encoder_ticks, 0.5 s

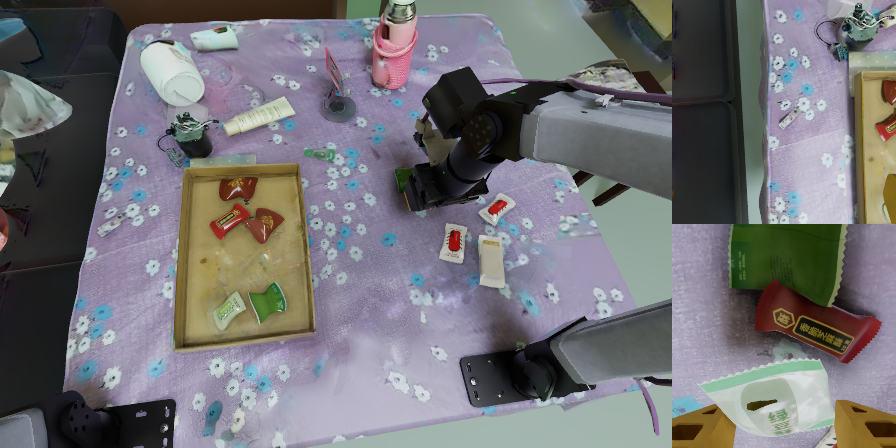R joints 18 93 59 -47 0 12, 290 -214 54, 14 4 -99, 11 -99 -3, 41. L joints 12 78 102 -85 6 11, 275 347 319, 49 -1 -87, -2 -100 0, 93. Camera 29 12 559, 41 -10 -90, -13 -99 5
2257,3105,2716,1511,2048,2188,41,2180,2932,3206,1078,2120,2174,93

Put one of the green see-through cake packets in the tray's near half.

2260,3079,2717,1509,2050,2185,39,2180,2932,3206,1078,2120,2174,93
